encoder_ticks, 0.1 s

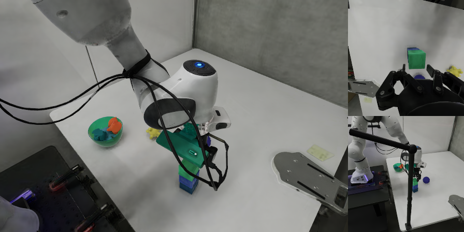R joints -13 23 -7 -133 7 157 -33, 498 -183 170, 4 0 -100, -15 99 -1, 70. Camera 193 -396 705, 52 51 -68, 70 -71 0
1898,2312,1972,540,2129,3836,1670,70

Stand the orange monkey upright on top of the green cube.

2030,2233,1894,491,2048,3790,1939,70
